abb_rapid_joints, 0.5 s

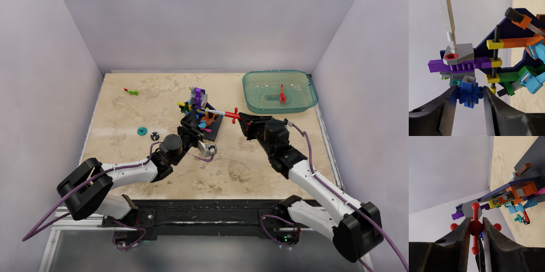R joints 28 57 36 3 12 102, 324 -132 238, 91 25 -32, -34 5 -94, 18. L joints -49 80 31 45 -16 90, 332 52 218, 84 -53 -7, -5 5 -100, 35. Camera -155 12 954, 48 0 -87, 0 -100 0
T_ROB_R: MoveAbsJ [28.2,57.0,36.3,2.8,12.2,101.8], vmax, fine, tool0;
T_ROB_R: g_MoveTo 18.0;
T_ROB_L: MoveAbsJ [-48.8,80.1,31.2,45.4,-16.4,90.4], vmax, fine, tool0;
T_ROB_L: g_MoveTo 34.6;

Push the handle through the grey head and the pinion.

T_ROB_R: MoveAbsJ [29.8,59.5,35.4,8.6,16.4,103.2], vmax, fine, tool0;
T_ROB_R: g_MoveTo 0.0;
T_ROB_L: MoveAbsJ [-46.6,82.0,34.0,49.2,-13.7,91.3], vmax, fine, tool0;
T_ROB_L: g_MoveTo 0.0;
